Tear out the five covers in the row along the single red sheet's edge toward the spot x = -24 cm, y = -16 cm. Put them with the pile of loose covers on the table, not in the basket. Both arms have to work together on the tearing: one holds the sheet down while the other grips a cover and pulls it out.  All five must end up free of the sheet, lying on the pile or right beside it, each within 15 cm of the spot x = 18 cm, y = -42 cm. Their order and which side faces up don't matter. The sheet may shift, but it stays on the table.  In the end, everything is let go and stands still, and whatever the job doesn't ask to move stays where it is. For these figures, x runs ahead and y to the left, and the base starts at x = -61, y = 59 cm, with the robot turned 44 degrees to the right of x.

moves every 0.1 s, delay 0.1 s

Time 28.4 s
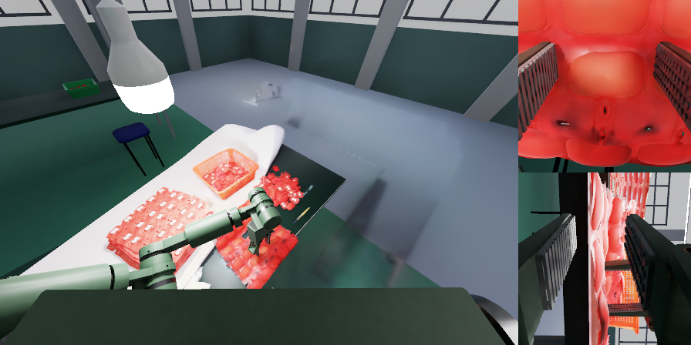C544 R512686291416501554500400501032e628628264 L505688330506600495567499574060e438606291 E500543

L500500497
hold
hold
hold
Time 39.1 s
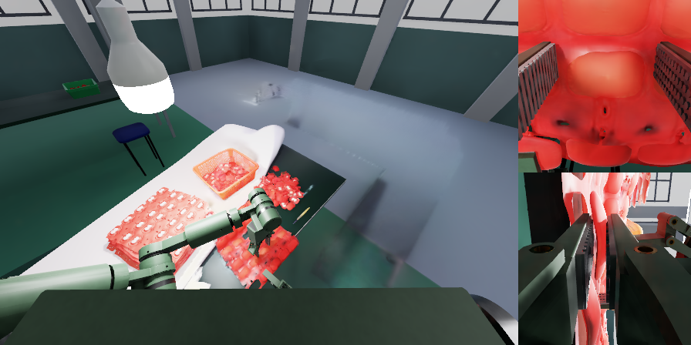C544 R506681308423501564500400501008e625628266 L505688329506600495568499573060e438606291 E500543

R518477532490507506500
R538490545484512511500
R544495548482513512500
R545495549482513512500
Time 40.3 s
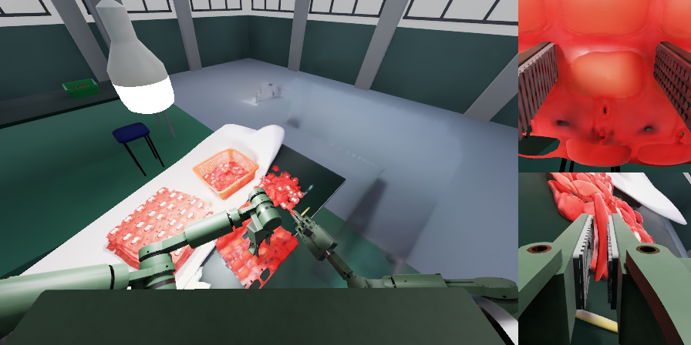C544 R542672374461524589563437545009e639615279 L505688329506600495568499573060e438606291 E500543

R497495565492513514500
R496496565492512514500
R496496562493512514500
R497497561493512514500
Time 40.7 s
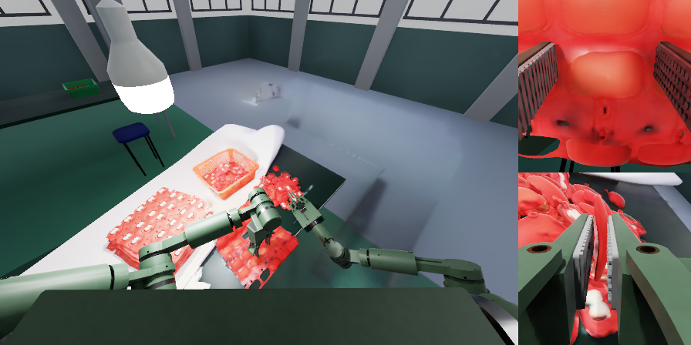C544 R540671398472528592580455539009e627616287 L505688329506600495568499573060e438606291 E500543

R497501550494510512500
R497504540496509510500
R498505527498506506500
R498503516498504504500
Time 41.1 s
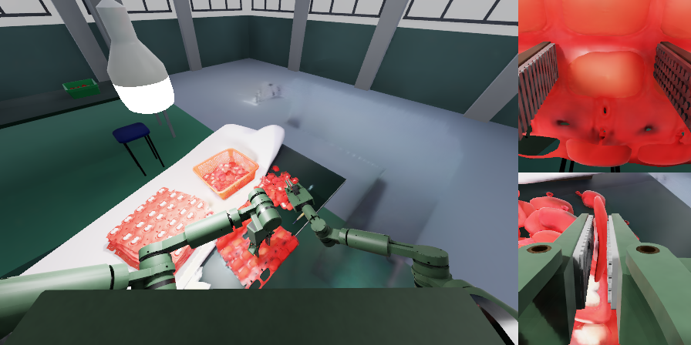C544 R539673419481532593592472528009e612614295 L505688329507600495568499573060e438606291 E500543

R499501507499502502533
R499500502500500501533
R500500500500500500526
R500500500500500500507
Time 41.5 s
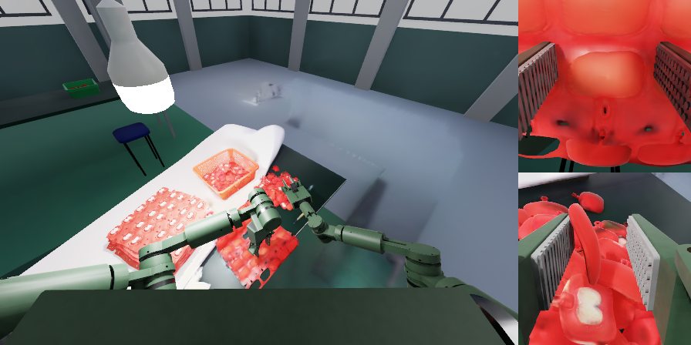C544 R539673421482532593593474527041e609614296 L505688329507600495568499573060e438606291 E500543

hold
hold
hold
R501498494501499499500
R501496488501498497500
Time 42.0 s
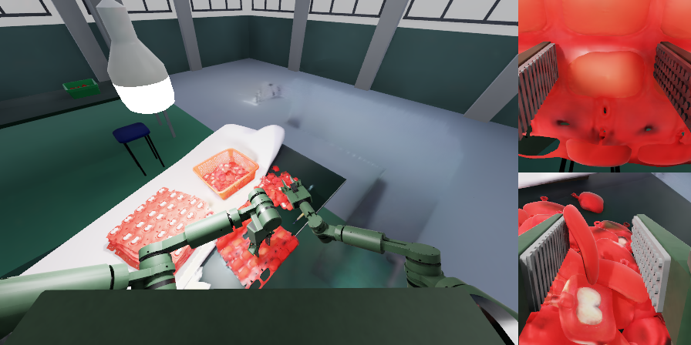C544 R539673421481532593593474528041e610614295 L505688329507600495568499573060e438606291 E500543

R501494474502496494500
R501492462503494492500
R504496450505491489495
R506500441508489487495
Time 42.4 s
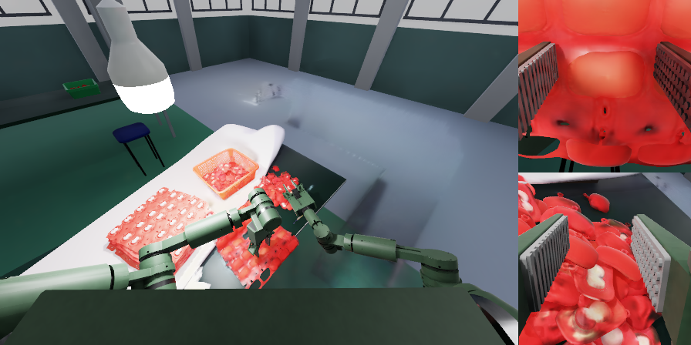C544 R539669408477530593587463533040e620615291 L505688329507600495568499573060e438606291 E500543

R507504438508489486495
R507505437508488486500
R507504436509487486500
R507505436509488486500
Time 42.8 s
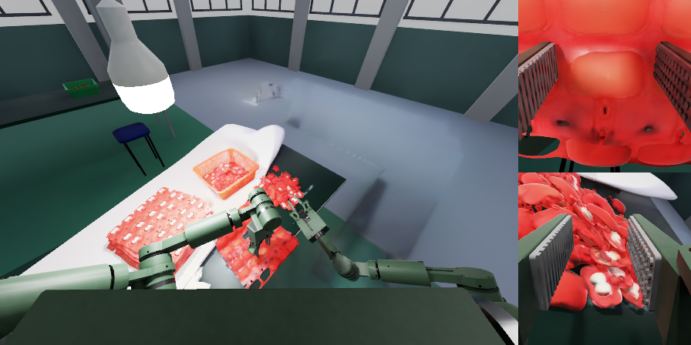C544 R543670377465522591567438541035e637616279 L505688329507600495568499573060e438606291 E500543

R507505437509488486500
R507505437509488485500
R506506437509488485500
R504506436509488486500
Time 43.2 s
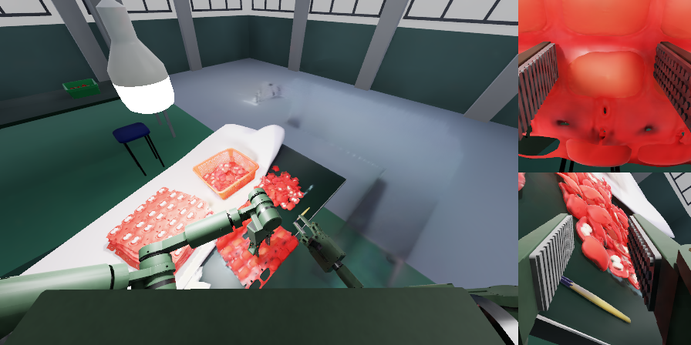C544 R545671350452517586544420541035e647615270 L505688329506600495568499573060e438606291 E500543

R494510439512488485500
R485514443514488485500
R474519448516488486500
R467522454518489487500
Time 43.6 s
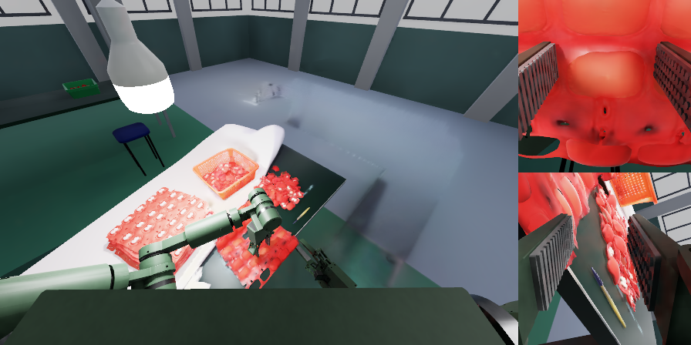C544 R541675328442512581521407529035e648617264 L505688329506600495568499573060e438606291 E500543

R463522459518490489500
R462521462517490490500
R472515473512493492500
R482510483508496495500
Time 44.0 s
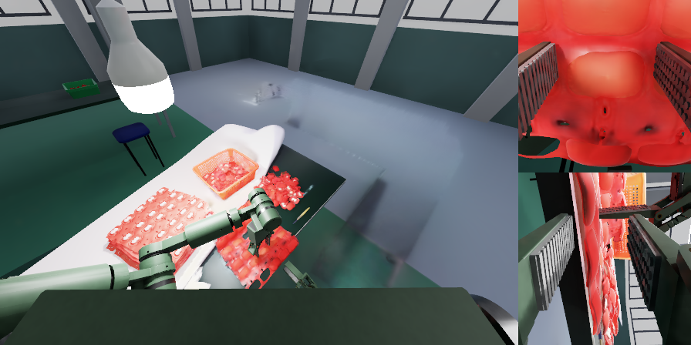C544 R526684311431502573501400504035e634626261 L505688329506600495568499573060e438606291 E500543

R491505492504498498500
R497501497
hold
hold
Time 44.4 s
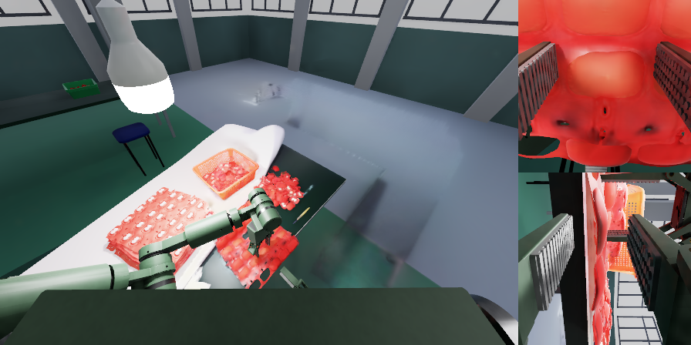C544 R524685309430500572500400500035e630628261 L505688329506600495568499573060e438606291 E500543

R496500504
R493500508
R488500513
R484500517
R487499513
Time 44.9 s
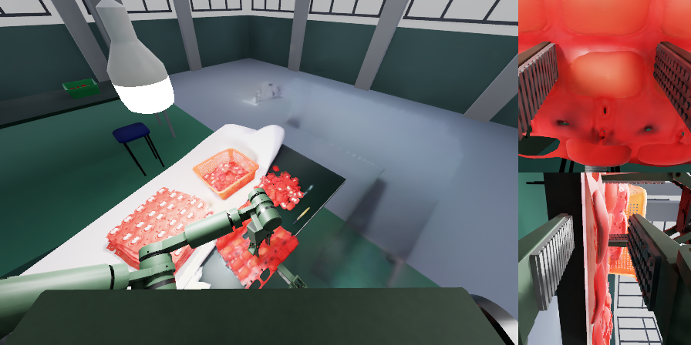C544 R519685314430501572499400500035e628629263 L505688329506600495568499573060e438606291 E500543

R492499509
R496500504500500500465
R499500501500500500465
R500500500500500500476
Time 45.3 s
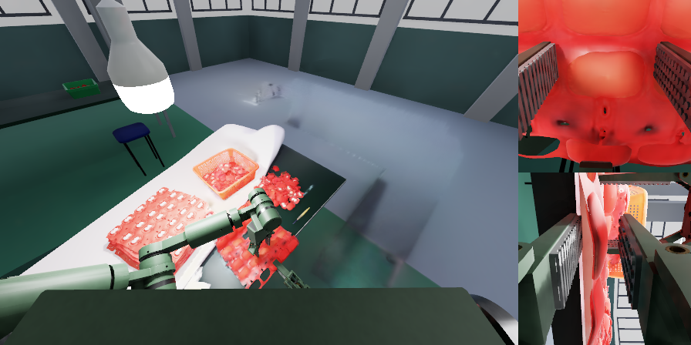C544 R517685316430501572499400500008e626629264 L505688329507600495568499573060e438606291 E500543

R500500500500500500492
R500500500500500500492
R500500500500500500492
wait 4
R500495500500500500507
R500489500
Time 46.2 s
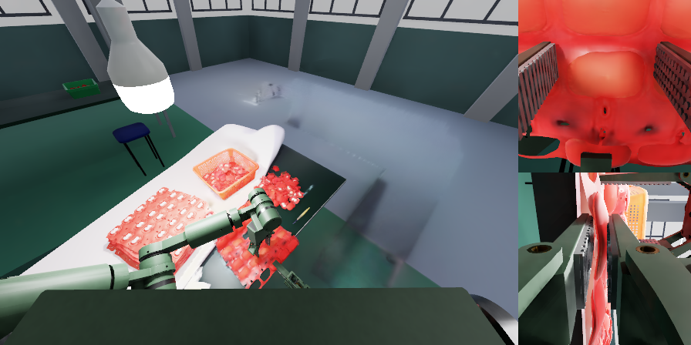C544 R517684316430501572500400500008e627628265 L505688329507600495568499573060e438606291 E500543

R497478506499500501500
R495470513
R515478529491505506500
R535489542482510512500
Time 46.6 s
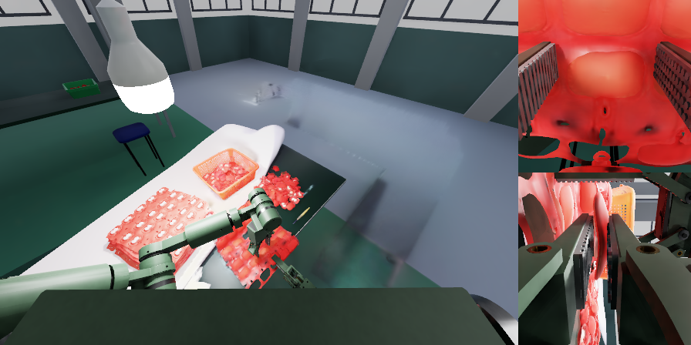C544 R518675322432503573504400507009e634624267 L505688329507600495568499573060e438606291 E500543

R541494546480512514500
R542495547480512514500
R537495550481512514500
R532494554482513515500
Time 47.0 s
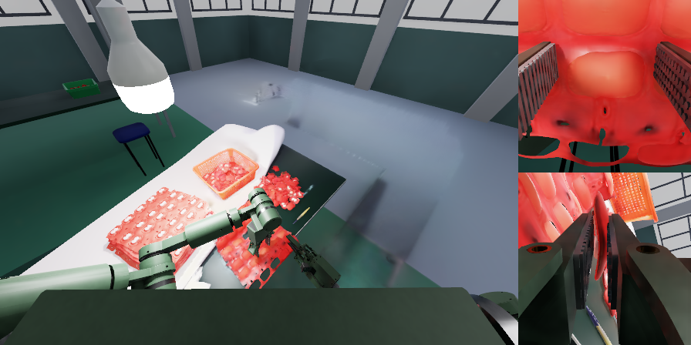C544 R535673343445514582529411535009e643618270 L505688329507600495568499573060e438606291 E500543

R519494557483514517500
R509495560485514518500
R498495561488514518500
R491495561490515517500
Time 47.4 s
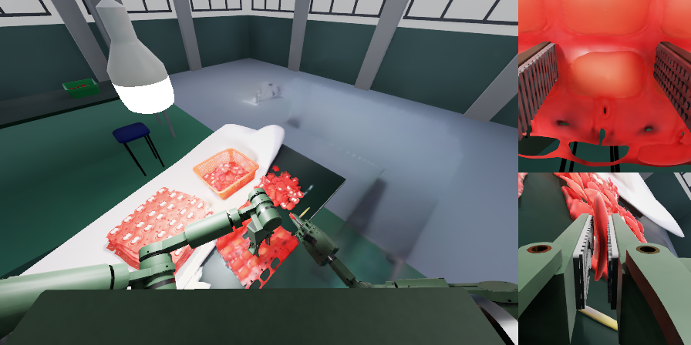C544 R540672365457521588555429544009e642616275 L505688329506600495568499573060e438606291 E500543

R487495560490515517500
R487495560489514517500
R488496558490514517500
R489497556491514516500
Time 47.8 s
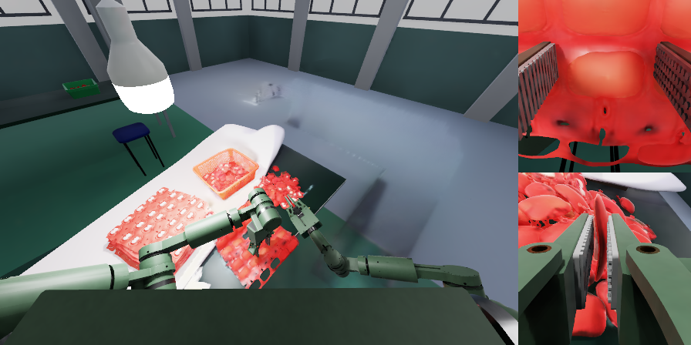C544 R535671395473528592582457537009e624618285 L505688329506600495568499573060e438606291 E500543

R492501546494511512500
R495504537496508510500
R498505525497506507500
R498503515499504504500
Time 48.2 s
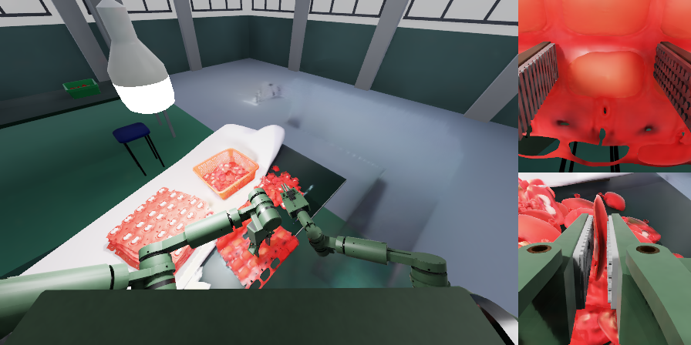C544 R533672411481532593592473528009e611617291 L505688329507600495568499573060e438606291 E500543

R498502507500501501533
R499500502500500500533
R500500500500500500526
R500500500500500500507
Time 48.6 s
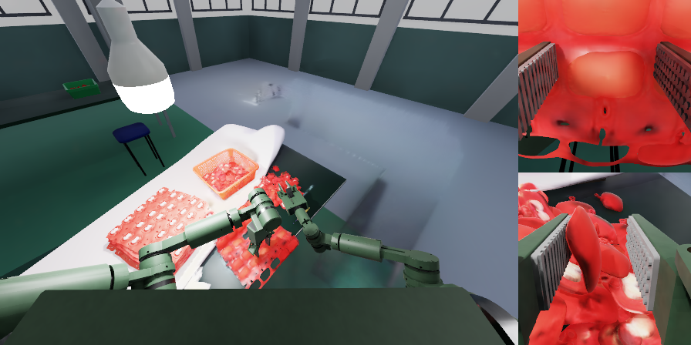C544 R533673413482532593593474527041e608617292 L505688329507600495568499573060e438606291 E500543

hold
hold
hold
R500498494500499499500
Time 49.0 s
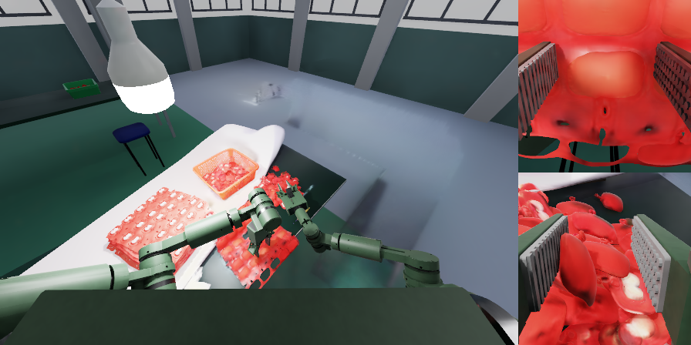C544 R533673413482532593593474527041e609617292 L505688329507600495568499573060e438606291 E500543

R501497488501498497500
R503494474502496494500
R503491462503494492500
R511496453506490488495
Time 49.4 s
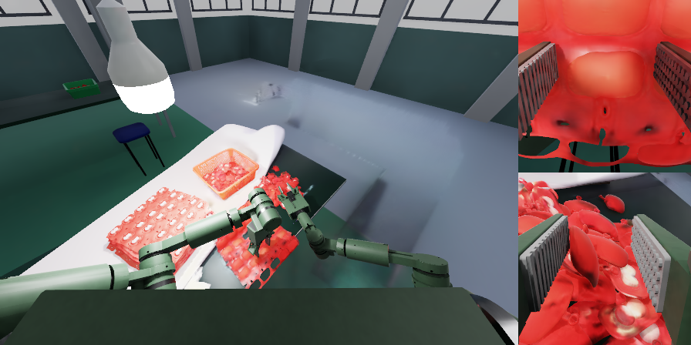C544 R533669402479530593588465532041e617618288 L505688329507600495568499573060e438606291 E500543

R518501446509487485495
R524505444510487484495
R525506443511486483500
R526506442511486483500
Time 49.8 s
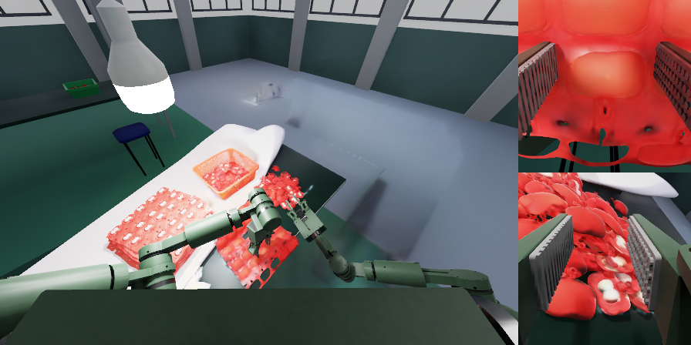C544 R541669381467523592572443540035e634617280 L505688329507600495568499573060e438606291 E500543

R526506442510486483500
R524506442511485482500
R523507443512485482500
R511512443514486482500
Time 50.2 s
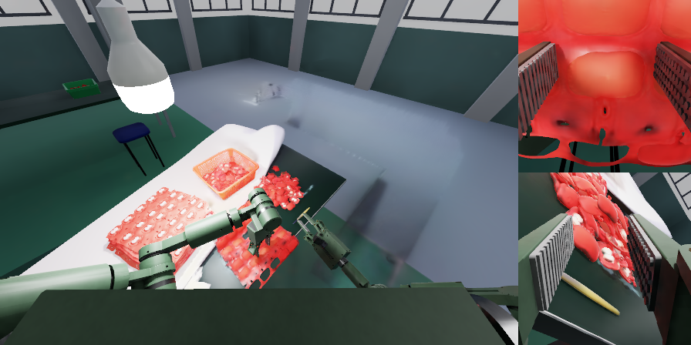C544 R552671353450517585541418540035e651612270 L505688329506600495568499573060e438606291 E500543

R499515443516486482500
R482520448517487484500
R471523454519489486500
R465523459518490488500
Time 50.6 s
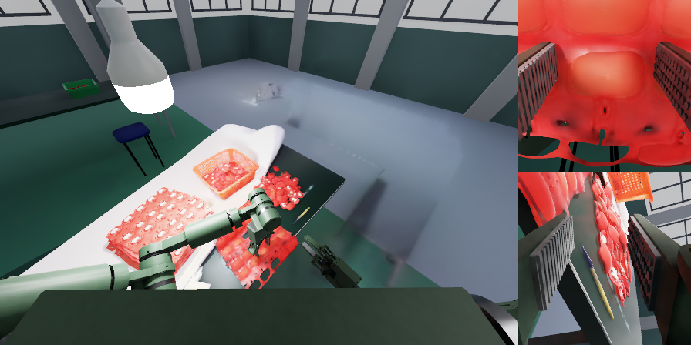C544 R546678331438508578512403519035e649615265 L505688329506600495568499573060e438606291 E500543

R464523463517490490500
R473516475512493493500
R482510484507495495500
R492504492503498498500
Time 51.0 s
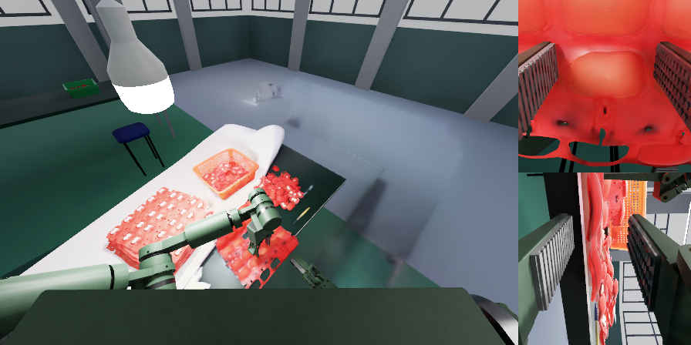C544 R535685320430501571500400501035e639623264 L505688329506600495568499573060e438606291 E500543

R498501498
hold
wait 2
R496500504
R493500508
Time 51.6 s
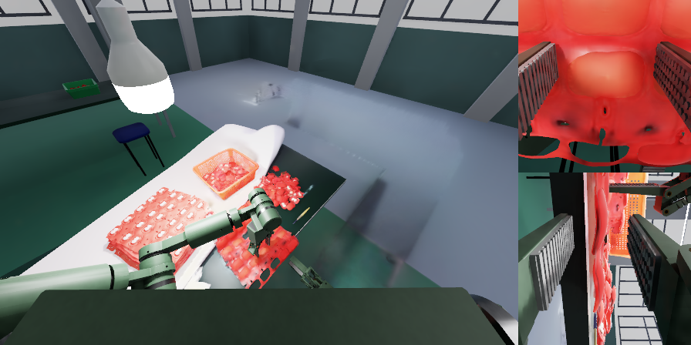C544 R534686319430501571500400501035e637624264 L505688329506600495568499573060e438606291 E500543

R488500513
R484500517
R487499514
R491499509
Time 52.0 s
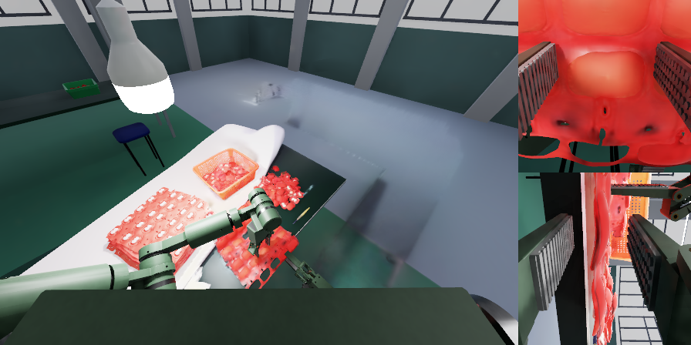C544 R528686325430501571500400501035e634625266 L505688329506600495568499573060e438606291 E500543

R496500504500500500465
R499500501500500500465
R500500500500500500476
R500500500500500500492
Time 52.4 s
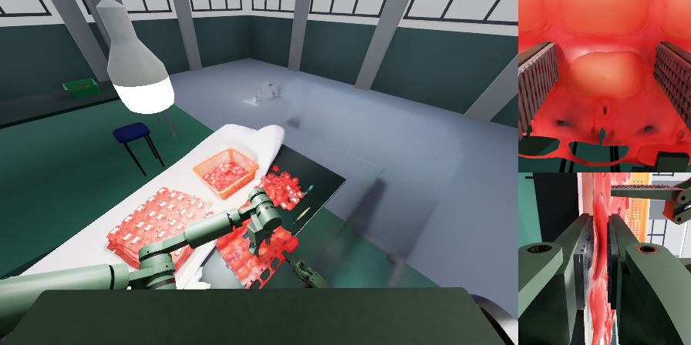C544 R527686326430501571500400501008e633625267 L505688329506600495568499573060e438606291 E500543

R500500500500500500492
R500500500500500500492
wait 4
R500495500500500500507
R500490500
R498479506
R495471511499501501500
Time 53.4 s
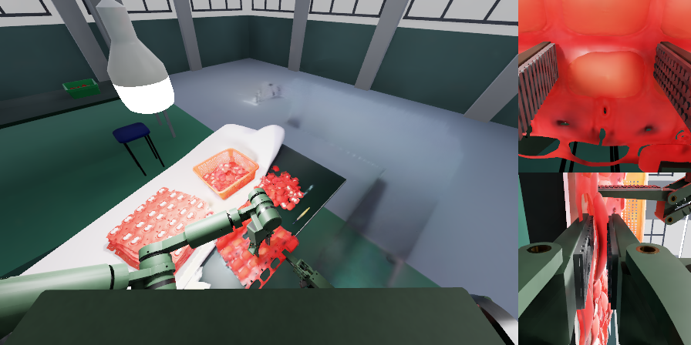C544 R526681327430501571499400501008e636623268 L505688329506600495568499573060e438606291 E500543

R512477526489506507500
R529486539479511513500
R535490545477513515500
R535492547478514516500
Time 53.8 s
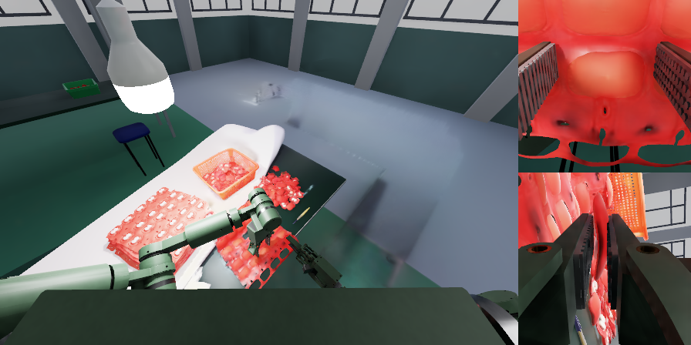C544 R535674342440510579517405526009e644617270 L505688329506600495568499573060e438606291 E500543

R531495551481514516500
R527497554483514517500
R521498557486514517500
R517499557489514516500
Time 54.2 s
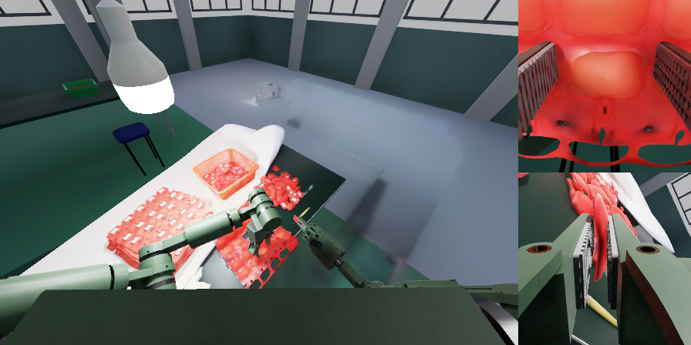C544 R547673365454520587547423543009e647613274 L505688329506600495568499573060e438606291 E500543

R515500557490514516500
R515501558490513517500
R515501558490513517500
R516500558490514516500
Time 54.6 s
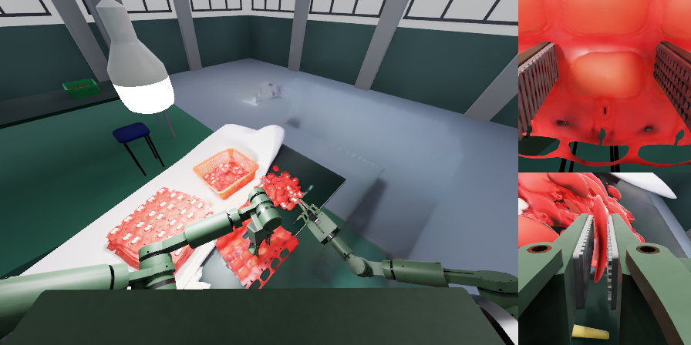C544 R554674390467525591573445541009e640613281 L505688329506600495568499573060e438606291 E500543

R513501556491513516500
R511501554491513515500
R506504545493511512500
R500506535497508510500
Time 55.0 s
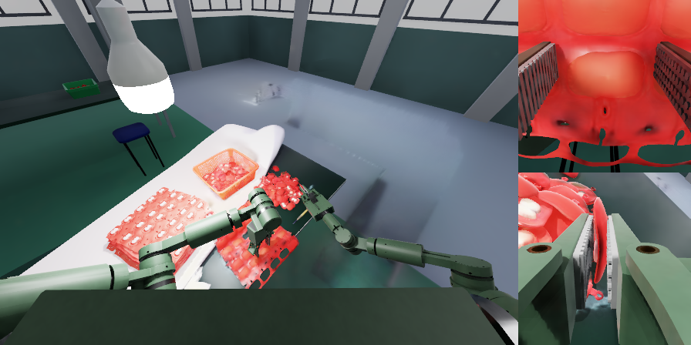C544 R559675413479531593589467532009e630613289 L505688329507600495568499573060e438606291 E500543

R499505524498505506500
R499503515498503503500
R499501507499502502534
R499500501500500501534
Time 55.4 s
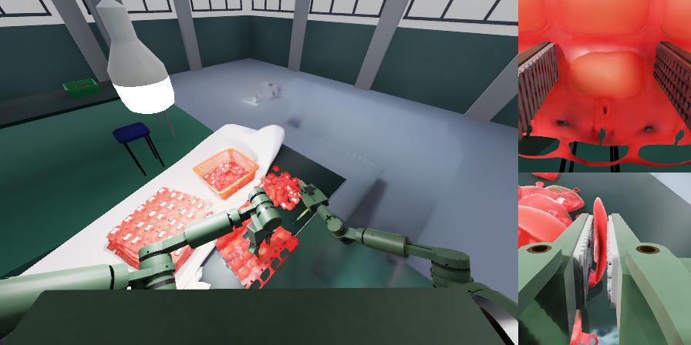C544 R558677420482532593593474527016e623613292 L505688329507600495568499573060e438606291 E500543

R500501500500500500526
R501500500500500500507
hold
hold
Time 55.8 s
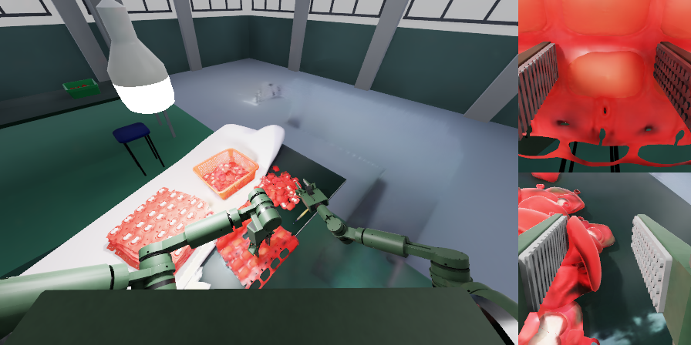C544 R558677420481532593593474527041e623613292 L505688329507600495568499573060e438606291 E500543

hold
R500499494501499499500
R500497488501498497500
R501494475502496494500
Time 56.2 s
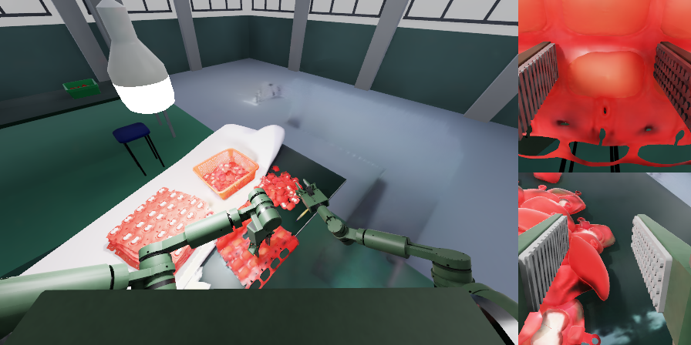C544 R558676418481532593592472529041e627613291 L505688329507600495568499573060e438606291 E500543

R501491464503494492500
R501494452506491489495
R500496444508489486495
R500500440509487484495
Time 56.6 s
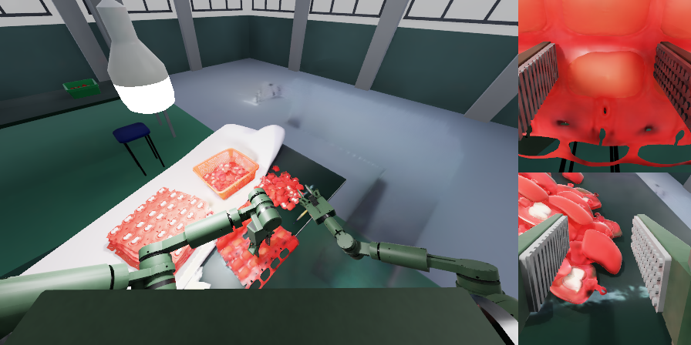C544 R558672398474527593581454536037e638613283 L505688329507600495568499573060e438606291 E500543

R500501439510486484500
R500501439510486484500
R499501438510486484500
R500501438510486484500
